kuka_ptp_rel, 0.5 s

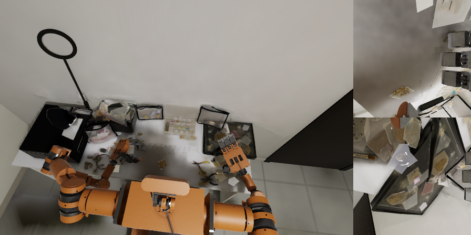R joints 71 -70 -72 -121 -78 -34 81, 397 -369 124, 17 -27 -95, -89 38 -26, 112, tips -128 -32 146, -221 -158 112, -197 -190 111, -170 -216 97. L joints -130 -42 24 110 72 -80 13, 355 245 76, -29 -72 -63, 77 21 -60, 75, tips -133 52 135, -167 137 129, -143 166 128, -118 189 105. Camera -89 -36 1356, 53 4 -85, 10 -99 2

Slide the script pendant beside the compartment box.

R: GRIP(111.9)
L: PTP_REL {A1 -1.45, A2 -0.54, A3 0.57, A4 -0.75, A5 -1.12, A6 0.32, A7 -0.66}
L: GRIP(74.4)
L: SET_ring({ring_x 0.7, ring_y -0.9, ring_z -0.9})
